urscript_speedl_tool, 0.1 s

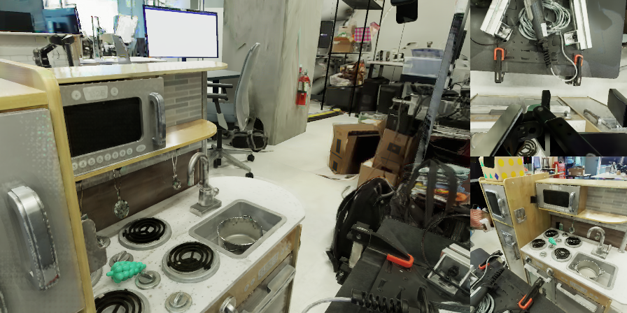R 181 -37 367, 8 96 -28, -54 -20 -82, 60. Camera 496, 2 36 93, 100 -4 0

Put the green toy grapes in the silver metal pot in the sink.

speedl(in_tool([-0.093, -0.004, 0.075, 0.13, -0.04, -0.29]), a=5)
rq_move(72)
